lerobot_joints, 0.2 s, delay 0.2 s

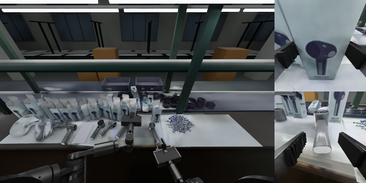R joints 74 -105 -86 -93 -12 0 -9, 459 -167 39, 95 24 -21, 24 -97 0, 56. L joints 51 98 -22 -49 47 69 -94, 697 47 111, 98 -2 -22, -2 -100 0, 69. Torso joints 0. Base. Camera 53 -1 778, 84 0 -55, 0 -100 0
{"right_j1.pos": 73.8, "right_j2.pos": -104.5, "right_j3.pos": -86.0, "right_j4.pos": -93.1, "right_j5.pos": -11.7, "right_j6.pos": -0.3, "right_j7.pos": -8.7, "right_grip.pos": 59, "left_j1.pos": 50.9, "left_j2.pos": 97.8, "left_j3.pos": -21.8, "left_j4.pos": -48.5, "left_j5.pos": 47.4, "left_j6.pos": 69.0, "left_j7.pos": -93.7, "left_grip.pos": 72, "t1.pos": 0.0, "forward.pos": 0.0, "left.pos": 0.0, "turn_left.pos": 0.0}

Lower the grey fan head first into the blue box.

{"right_j1.pos": 76.0, "right_j2.pos": -103.5, "right_j3.pos": -85.2, "right_j4.pos": -89.0, "right_j5.pos": -11.6, "right_j6.pos": -2.1, "right_j7.pos": -8.0, "right_grip.pos": 12, "left_j1.pos": 50.9, "left_j2.pos": 97.8, "left_j3.pos": -21.8, "left_j4.pos": -48.5, "left_j5.pos": 47.4, "left_j6.pos": 69.0, "left_j7.pos": -93.7, "left_grip.pos": 69, "t1.pos": 0.0, "forward.pos": -0.1, "left.pos": 0.0, "turn_left.pos": 0.0}
